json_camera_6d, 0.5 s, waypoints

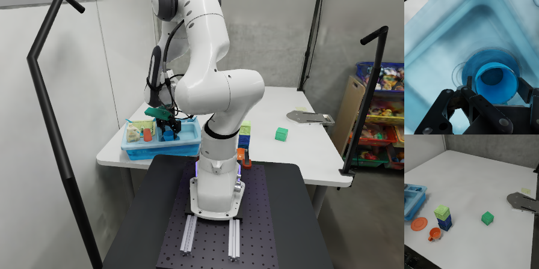R -168 7 1308, 1 87 49, -86 -24 44, 71. Camera 725, 0 -87 -50
{"arm": {"position": [-0.168, 0.007, 1.308], "rotation": [-0.506, 0.431, -0.747, -0.862, -0.243, 0.445], "gripper": 0.071}}

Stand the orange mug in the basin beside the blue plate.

{"arm": {"position": [-0.142, -0.035, 1.259], "rotation": [-0.483, 0.447, -0.753, -0.875, -0.236, 0.422], "gripper": 0.070}}
